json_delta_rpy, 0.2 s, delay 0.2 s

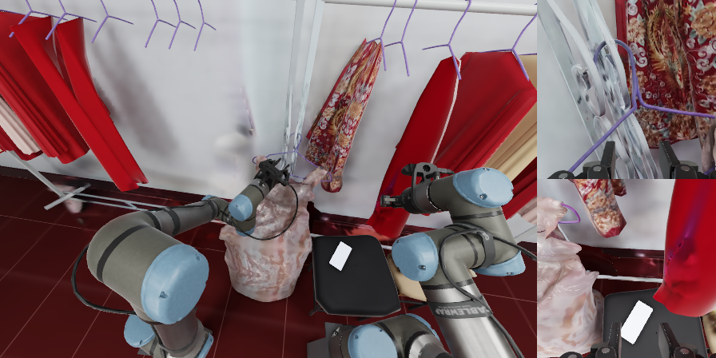R 371 -400 1039, 49 1 -87, 0 -100 -1, 35. L 572 -39 989, 89 -45 -12, -46 -84 -27, 40. Camera -51 -17 1587, 66 4 -75, 9 -100 3

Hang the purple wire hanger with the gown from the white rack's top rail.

{"right": {"position": {"x": 0.2, "y": 0.1, "z": -0.4}}, "left": {"position": {"x": -0.1, "y": -16.2, "z": -0.7}, "rotation": {"roll": -6.6, "pitch": -4.7, "yaw": 7.1}}}
